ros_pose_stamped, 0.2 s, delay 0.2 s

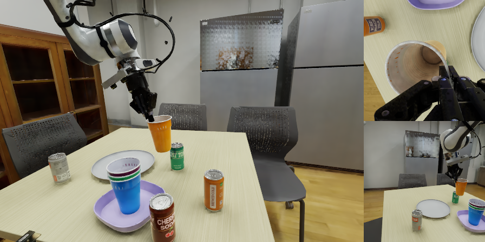R 586 -50 227, -9 -32 -94, 32 88 -33, 6. Camera 1 -317 384, 94 23 -26, 23 -97 -4
pose: {position: {x: 0.5864, y: -0.0504, z: 0.2274}, orientation: {x: -0.170, y: -0.971, z: 0.170, w: 0.015}}
gripper: {position: 0.0062}

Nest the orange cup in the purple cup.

pose: {position: {x: 0.4591, y: -0.0212, z: 0.3169}, orientation: {x: -0.165, y: -0.975, z: 0.148, w: 0.027}}
